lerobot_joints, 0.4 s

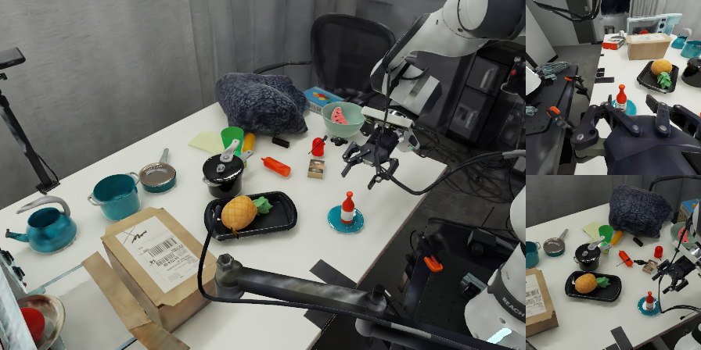R joints -31 33 -10 -116 46 93 23, 418 -122 121, -1 89 -46, 100 -1 -5, 76. Camera 109 588 747, 52 -57 -64, -74 -67 0
{"j1.pos": -30.7, "j2.pos": 33.5, "j3.pos": -9.7, "j4.pos": -116.2, "j5.pos": 46.4, "j6.pos": 92.8, "j7.pos": 23.3, "grip.pos": 87}

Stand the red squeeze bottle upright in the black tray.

{"j1.pos": -22.6, "j2.pos": 20.0, "j3.pos": -11.2, "j4.pos": -121.8, "j5.pos": 44.2, "j6.pos": 106.4, "j7.pos": 45.5, "grip.pos": 66}
